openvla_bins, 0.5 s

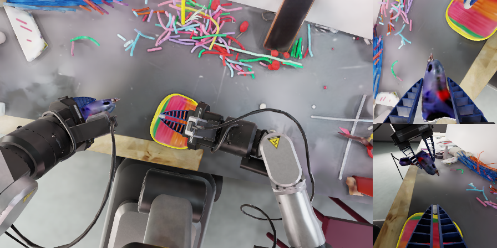R -57 -19 594, -92 -26 31, 26 -97 -4, 8. L -233 -32 557, 19 -40 90, 28 90 34, 51. Camera 699, 8 6 -99

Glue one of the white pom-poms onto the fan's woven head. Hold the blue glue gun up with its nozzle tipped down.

126 129 128 129 126 128 8 161 133 128 119 104 173 22
